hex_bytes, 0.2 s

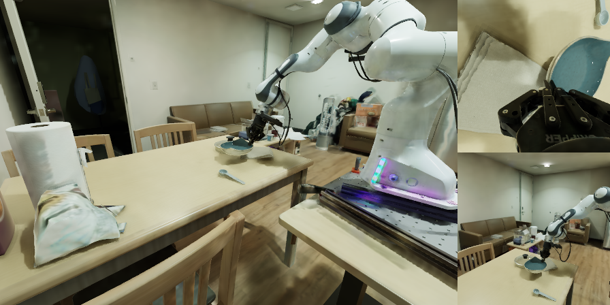R 124 325 1085, -38 90 -21, -82 -43 -37, 5. Camera 406, 0 33 94, 100 0 0

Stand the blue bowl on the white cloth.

7D870B7797FE819817FFF
